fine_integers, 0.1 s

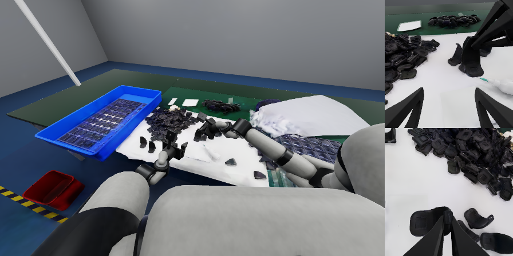R 511 24 128, 40 65 -65, 91 -36 20, 8. L 435 125 125, 85 -44 -28, -46 -89 0, 61. Base. Camera 64 62 595, 71 1 -70, 2 -100 0
51132,2430,12835,-20836,-15567,-11170,818,43513,12519,12527,22435,-5454,16805,6143,0,0,0

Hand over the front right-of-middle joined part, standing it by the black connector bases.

50525,4446,12946,-21217,-15152,-11310,0,43510,12515,12524,22433,-5446,16790,6314,-5,1,-3
